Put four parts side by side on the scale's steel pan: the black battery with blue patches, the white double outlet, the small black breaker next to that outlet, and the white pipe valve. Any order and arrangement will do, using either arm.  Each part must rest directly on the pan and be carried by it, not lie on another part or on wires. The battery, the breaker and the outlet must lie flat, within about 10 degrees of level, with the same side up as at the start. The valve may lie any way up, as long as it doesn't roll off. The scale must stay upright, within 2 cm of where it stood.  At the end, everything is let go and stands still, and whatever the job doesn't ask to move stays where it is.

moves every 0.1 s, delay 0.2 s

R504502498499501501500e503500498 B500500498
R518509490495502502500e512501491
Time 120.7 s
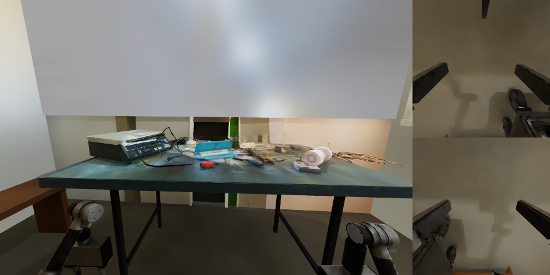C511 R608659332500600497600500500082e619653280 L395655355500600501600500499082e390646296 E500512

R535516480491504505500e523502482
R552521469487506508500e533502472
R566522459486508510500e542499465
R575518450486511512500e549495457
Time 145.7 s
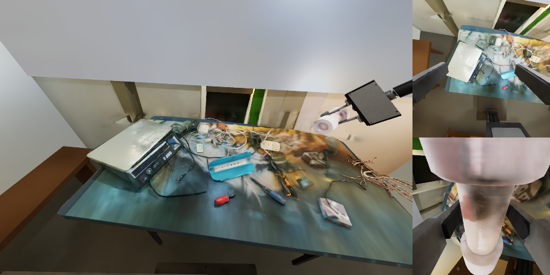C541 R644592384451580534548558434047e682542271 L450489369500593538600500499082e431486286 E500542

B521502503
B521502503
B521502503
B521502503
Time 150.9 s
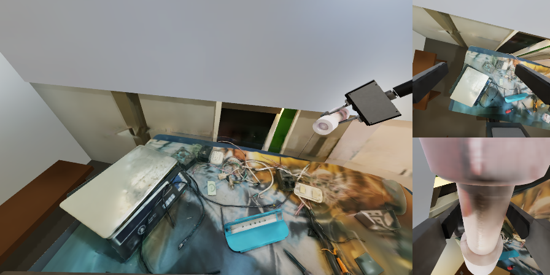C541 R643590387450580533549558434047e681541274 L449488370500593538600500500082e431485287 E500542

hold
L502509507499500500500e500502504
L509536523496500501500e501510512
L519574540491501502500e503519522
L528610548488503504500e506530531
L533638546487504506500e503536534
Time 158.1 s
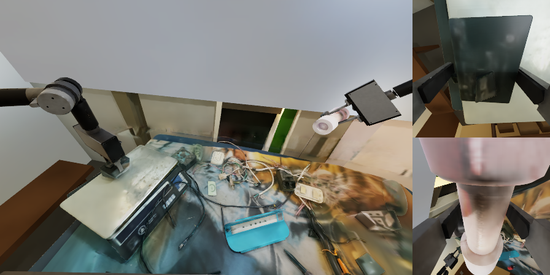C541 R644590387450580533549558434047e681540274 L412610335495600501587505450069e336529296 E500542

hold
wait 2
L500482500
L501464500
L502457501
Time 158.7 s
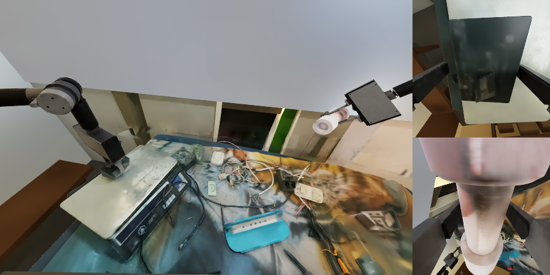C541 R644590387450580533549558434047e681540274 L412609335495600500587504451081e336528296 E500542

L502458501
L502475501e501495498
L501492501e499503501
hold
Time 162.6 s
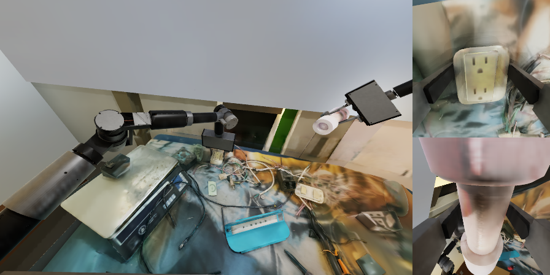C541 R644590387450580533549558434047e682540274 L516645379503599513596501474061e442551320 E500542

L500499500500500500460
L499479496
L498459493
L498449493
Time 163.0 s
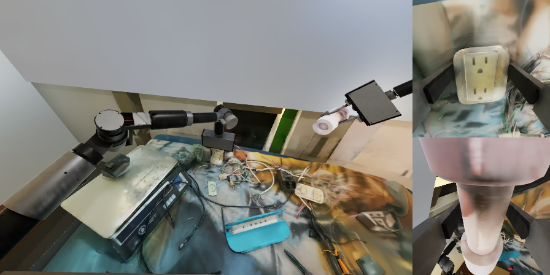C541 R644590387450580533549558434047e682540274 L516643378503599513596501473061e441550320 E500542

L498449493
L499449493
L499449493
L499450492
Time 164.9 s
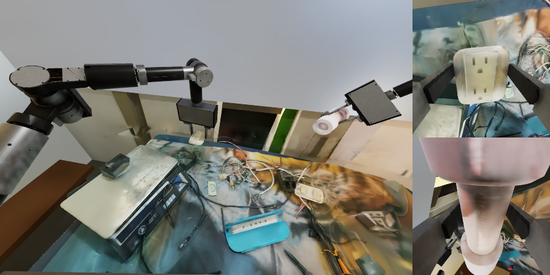C541 R644590387450580533549558434047e682540274 L487606375501599511594503467061e409529323 E500542

L414511486500506500490e412517487
L420511480501506500490e416519480
L427511476501505500490e424519474
L438509475501505499490e434518471
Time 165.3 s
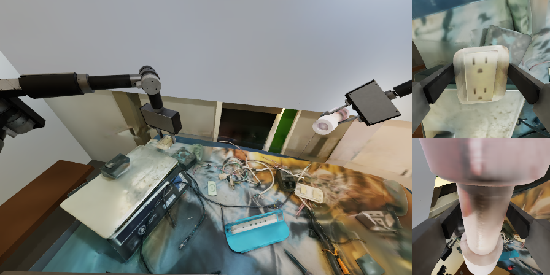C541 R644590387450580533549558434047e681540274 L451611371501599510590503458061e374534321 E500542

L450507477502504499490e446516472
L463505481502503500490e461512477
L479503488e478507486
L492501496e491503494
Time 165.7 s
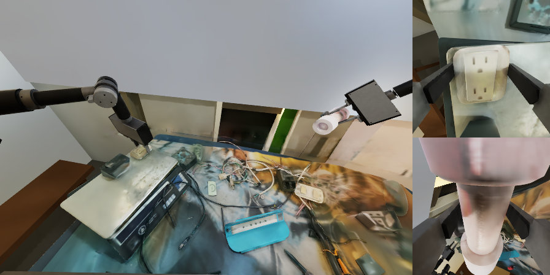C541 R644590387450580533549558434047e681540274 L427615361502599512587504451061e349541311 E500542

hold
hold
hold
hold
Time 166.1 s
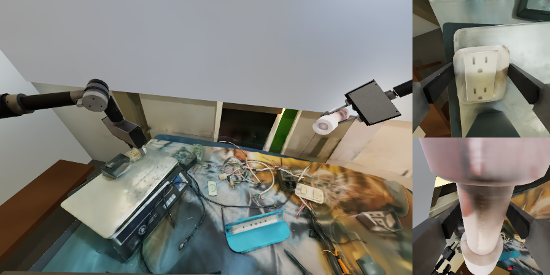C541 R644590387450580533549558434047e681540274 L424615359502599513587505451061e344543308 E500542

L500500500500500500514
L500500500500500500513
L500500500500500500508
hold
hold
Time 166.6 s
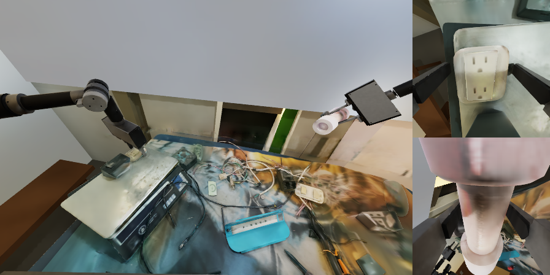C541 R644590387450580533549558434047e681540274 L424615359502599513587505451075e344542308 E500542

hold
L500482499
L500465497
L500457497
L500458497
L500475499
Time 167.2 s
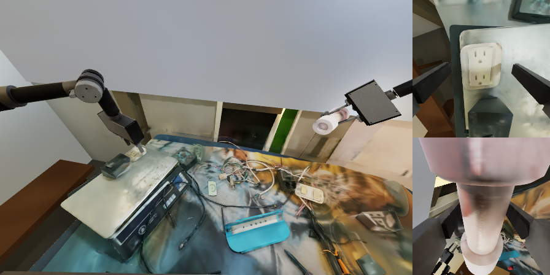C541 R644590387450580533549558434047e681540274 L423607358502599512587504450075e344539307 E500542

L500492500
hold
hold
L502501502500498499500e501501501
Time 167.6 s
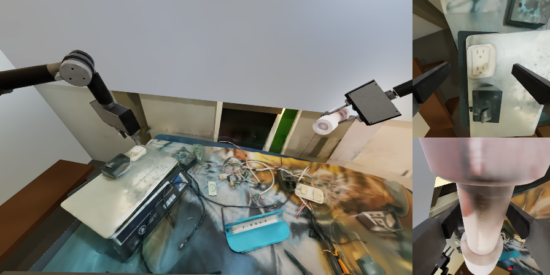C541 R644590387450580533549558434047e681540274 L424598357502599513587504450074e345535306 E500542

L505502508499493499500e507503506
L509504516497486498500e515505513
L515508523495480497500e523508519
L519512527493475497500e530512523
L523517528492471498500e537515526
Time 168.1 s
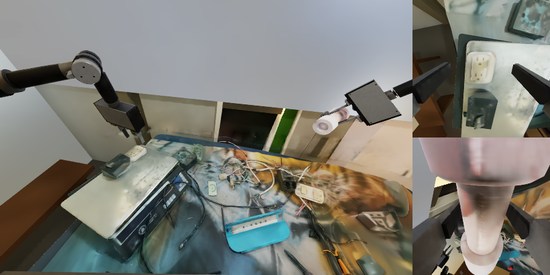C541 R644590387450580533549558434047e681540274 L426599362503599510593501464074e349537310 E500542

L527521527491467498500e541519526
L529525525489466498500e544522525
L531529522488466499500e547525522
L532531517488466500500e547526519
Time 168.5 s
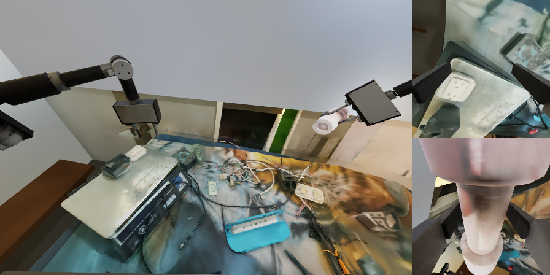C541 R644590387450580533549558434047e682540274 L436606374504600500599496511074e365543320 E500542

L531533512489467501500e545526515
L528532507489470502500e542526511
L525530502489474502500e538523508
L521526500491478502500e532519505
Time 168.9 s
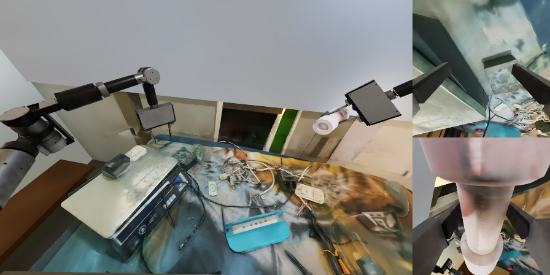C541 R644590387450580533549558434047e682540274 L448619381507599486581503558074e383553327 E500542

L515519499493484502500e524515503
L510511498496491502500e516509501
L504504499498497501500e507503500
hold
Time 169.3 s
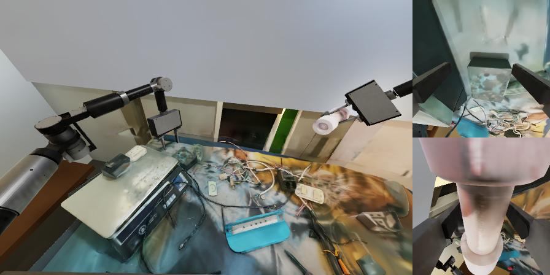C541 R644590387450580533549558434047e682540274 L456628381509597477561513578074e395561329 E500542

hold
hold
hold
R495500502e498499504
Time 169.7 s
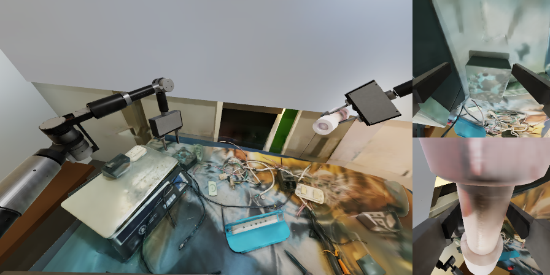C541 R644590387450580533549558434047e681540274 L456629381509597476560514579074e397561329 E500542

R481499508499499499490e493496512
R461497517499498497490e485492523
R439496524500498496490e477489532
R419495526500497495490e469487538
R401495525501495494490e459485544
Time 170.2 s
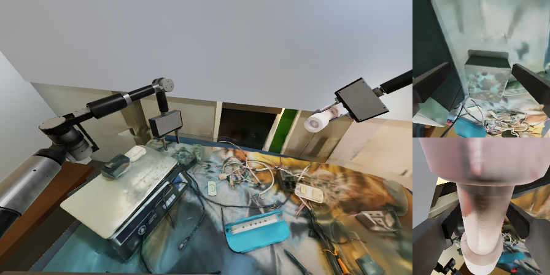C541 R633590392452582533550556434047e677538281 L456629381509597476560514579074e397561329 E500542

R384496521502494495490e450483547
R370498512502494495490e441483547
R358500501503493495490e432483546
R348503486504492497490e425484541
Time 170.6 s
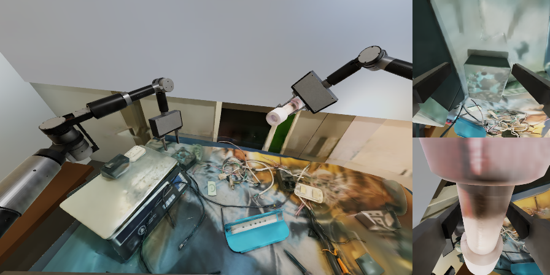C541 R590588403457584532557553437047e659532299 L456629381509597476560514579074e397561329 E500542

R343507469505491498490e419485535
R343510452504489499490e414488528
R347514435503488501490e411491520
R356518420502488502490e412493511
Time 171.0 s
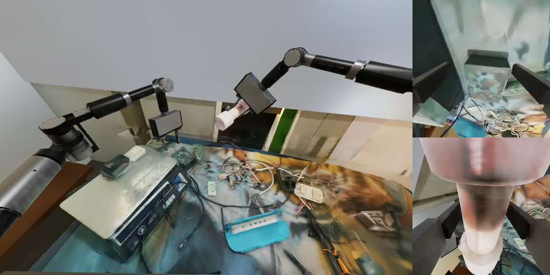C541 R527589396456584532565554447047e628526315 L456629381509597476560514579074e397561329 E500542

R370522407501488502490e415496503
R384524399500488503490e420499496
R401525396499488503490e427501491
R420524400499489503490e436502487
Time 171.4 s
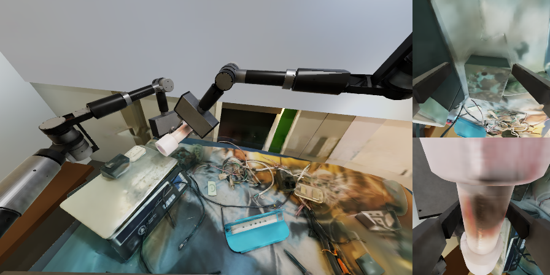C541 R468597363448581527570558459047e593524320 L456629381509597476560514579074e397561329 E500542

R438522408498490503490e446503486
R455519422497491502490e457503486
R470515442498494501490e469503489
R484508467499497501490e482502493
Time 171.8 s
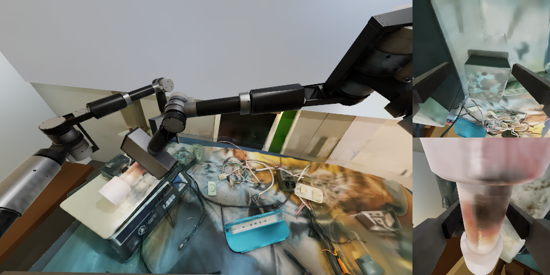C541 R436606323441579516573561468047e568524315 L456629381509597476560514579074e397561329 E500542

R494503487e493500497
R499501498
hold
hold
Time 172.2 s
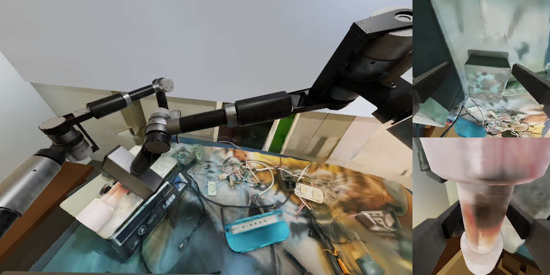C541 R430609311439579512573561470047e560525313 L456629381509597476560514579074e397561329 E500542

hold
R500501500
hold
R500502500
R500503500e501512505
R500503500e501514506
R499502498
R500503499
R500502500
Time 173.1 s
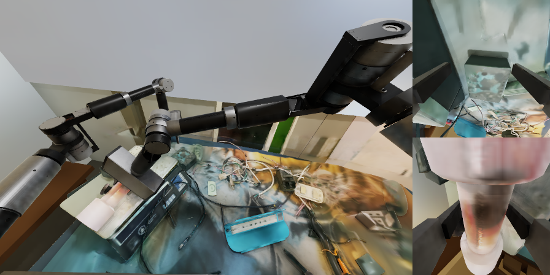C541 R430610311439579513573561470047e561528314 L456629381509597476560514579074e397561329 E500542

R500503500e501512505
R500503500e501515506
R500503499
R500500500
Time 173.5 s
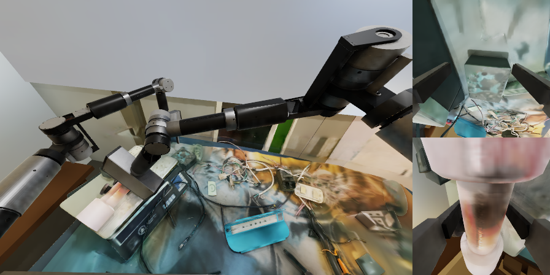C541 R429610312439578513573562469047e561530315 L456629381509597476560514579074e397561329 E500542

R500500500
hold
hold
R500500500500500500519
R500500500500500500519
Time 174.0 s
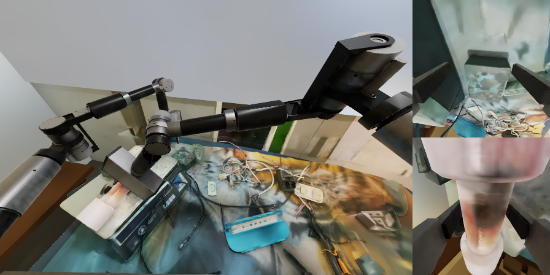C541 R429611312439578513573562469047e561532316 L456629381509597476560514579074e397561329 E500542

R500501500500500500513
hold
hold
hold
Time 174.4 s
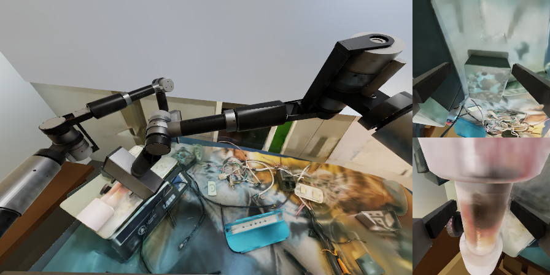C541 R430611312439578513573562469067e562531316 L456629381509597476560514579074e397561329 E500542

R504480499
R508461498
R509453499
R510454500
R510453500
R509453499e513484498
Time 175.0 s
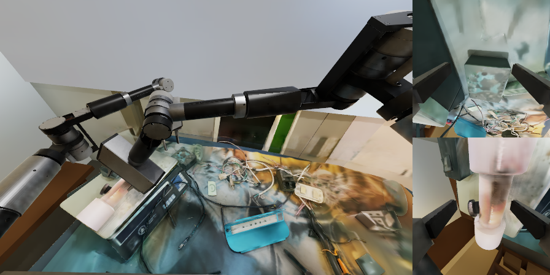C541 R433597311439578512573561469067e565525315 L456629381509597476560514579074e397561329 E500542

R509453499e511485497
R509454499
R505473500
R501491500
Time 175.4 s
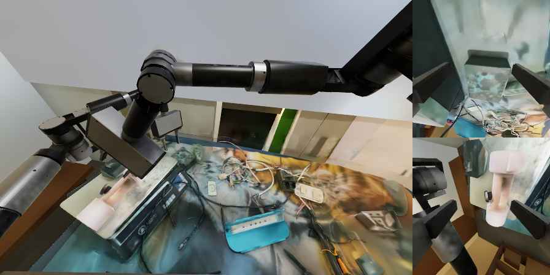C541 R437578310439579512573561469067e570518314 L456629381509597476560514579074e397561329 E500542

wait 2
R500501502e500501501
R503503507502498499500e501503502
R506505514504496498500e503505504
R509507520504495497500e505508506
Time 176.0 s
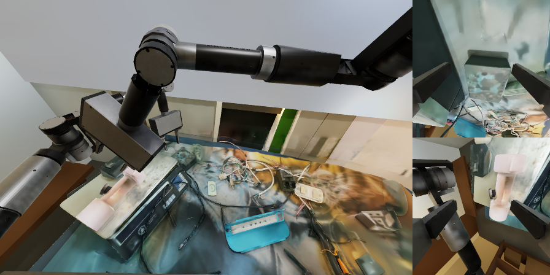C541 R438573310439578513573562471067e572516313 L456629381509597476560514579074e397561329 E500542

R512511526505494496500e506512508
R515514530506493495500e507514509
R518517534507491494500e509516510
R521521536507490493500e510518510
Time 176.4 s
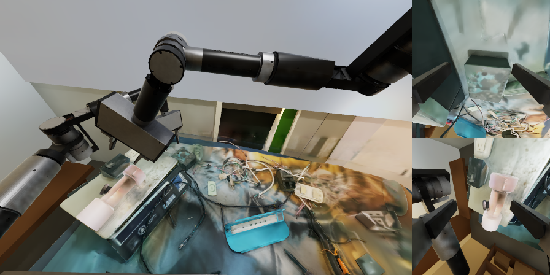C541 R443577319442580514579559482067e574520315 L456629381509597476560514579074e397561329 E500542

R525525537507489492500e510520511
R527527537507488491500e511522511
R529530536506487491500e512523510
R531532534505487491500e513523510
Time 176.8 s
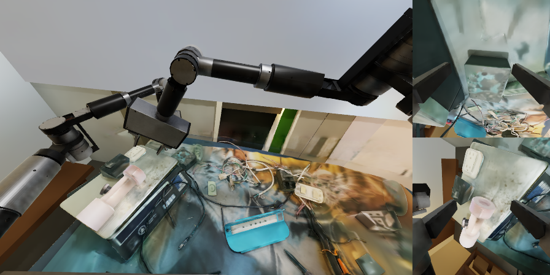C541 R452586334450585514586550503067e579528320 L456629381509597476560514579074e397561329 E500542

R533534532504487491500e513523509
R534534529503486491500e513523508
R534535526502486492500e512523507
R532534522501487493500e512522506
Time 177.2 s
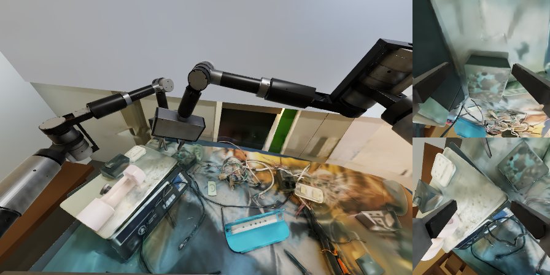C541 R466600349459591512589537525067e583537323 L456629381509597476560514579074e397561329 E500542

R531532518500488493500e510520505
R529529515500489493500e508517504
R525525511500490494500e507515503
R520520508499492496500e506512502
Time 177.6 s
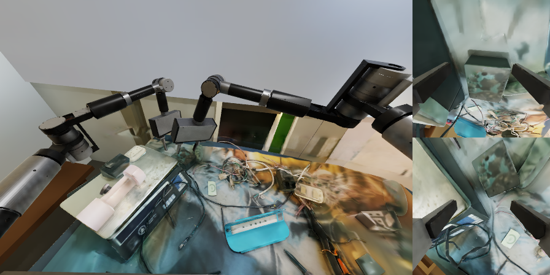C541 R480613357468595506586526544067e588546326 L456629381509597476560514579074e397561329 E500542

R515515506499495498500e505509501
R508509503500497499500e503505501
R503503501e501502500
hold
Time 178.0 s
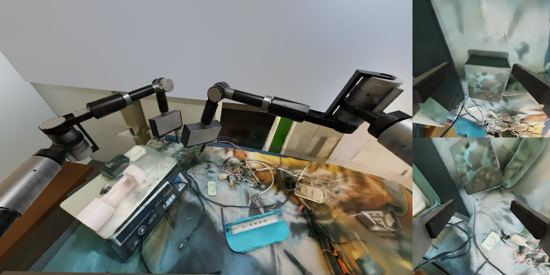C541 R487621361473596503582521553067e590550326 L456629381509597476560514579074e397561329 E500542

hold
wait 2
R500506500500500500460 L501502500500500500466
R500511500500500500460 L500505500500500500466
R500513499500500500460 L500506500500500500488
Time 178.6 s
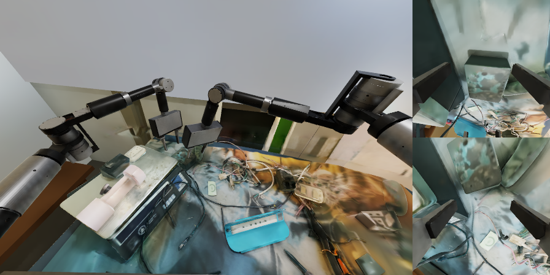C541 R488622361473596503582521553054e591551326 L456629381509597475560514579063e397561329 E500542

R500513499500500500469 L500505500
R500514500500500499493 L500505500
R500513500 L500506500
R500513499 L500506500
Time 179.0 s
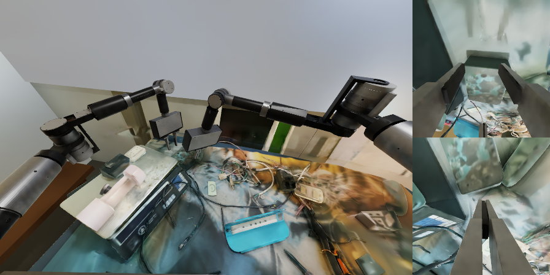C541 R488627361473596503582521553000e591554327 L457631381509596475560514579041e397562329 E500542

R500513499 L500505500
R500514499 L501505500
R500514499 L501506500
R499514499 L500510500
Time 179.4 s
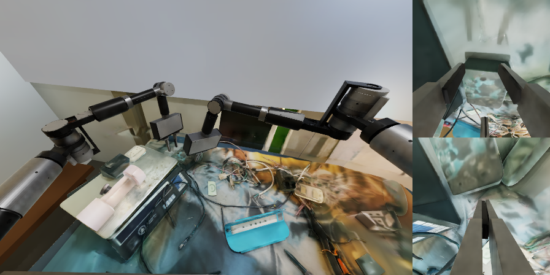C541 R488633361474596503582521553000e590556327 L457633381509596475560514579040e397564329 E500542

R499513500 L500513500
R499514500 L500514499
R500509500 L500508499
R499506500 L501506499
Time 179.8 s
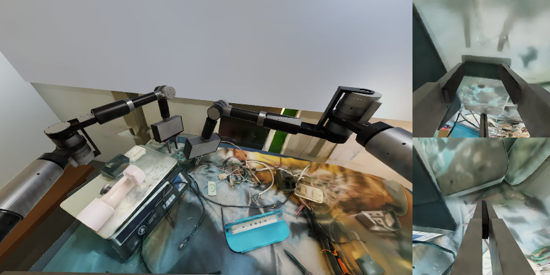C541 R488639361474596503582521553000e590559327 L457637381509596475560514579040e397566329 E500542

R498506501 L502506499
R495504503 L505504496
R491500506 L508501494
R491499506 L508501493
